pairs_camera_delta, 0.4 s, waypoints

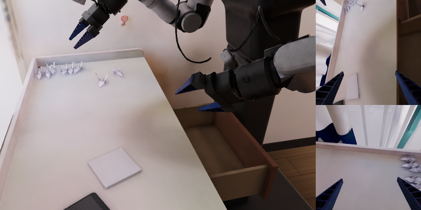R -292 -220 963, -73 69 3, -40 -46 79, 103. L 90 -13 760, -72 19 66, 67 43 60, 103. Camera 516, 0 -85 -53

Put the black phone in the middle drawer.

L: position x=-23 y=-14 z=-5 rotation rx=+5.7 ry=-1.9 rz=+1.5 grip=+1
